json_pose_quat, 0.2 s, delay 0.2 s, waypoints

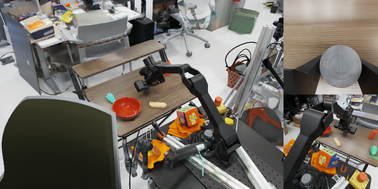R 612 16 45, 55 1 -84, 2 -100 0, 38. Camera -347 640 935, 65 -40 -64, -52 -85 0
{"arm": {"position": [0.612, 0.016, 0.045], "rotation": [0.004, -0.958, -0.008, -0.286], "gripper": 0.038}}

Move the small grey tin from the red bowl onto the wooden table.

{"arm": {"position": [0.612, 0.016, 0.041], "rotation": [0.004, -0.958, -0.007, -0.287], "gripper": 0.000}}
